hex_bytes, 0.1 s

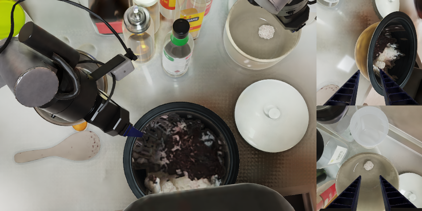R 259 815 350, 28 94 20, 60 -1 -80, 42. L -50 821 108, 59 79 -18, 61 -58 -54, 43. Camera 956, 0 98 19, 100 0 0

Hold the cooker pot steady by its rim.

6ED8A27747F576F7708A48047FD7F47F97FB7F4AC7
